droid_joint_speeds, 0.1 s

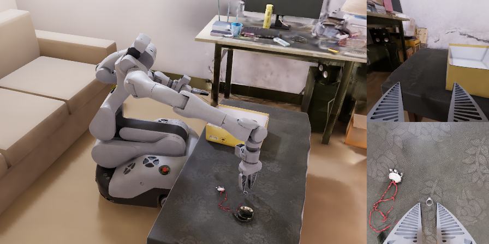R joints 51 -39 -139 -35 23 48 68, 579 -432 42, 0 0 -100, 81 59 0, 36. L joints 127 -18 -7 -164 5 17 -19, 331 264 100, 93 1 -38, 1 -100 0, 119. Base. Camera 442 -1634 1221, -11 82 -56, 99 14 0

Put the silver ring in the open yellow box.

[0.01, 0.00, -0.01, 0.00, 0.01, 0.00, -0.01, 0.70, 0.00, 0.00, 0.00, 0.00, 0.00, 0.00, 0.00, 0.01, 0.000, 0.000, 0.00]
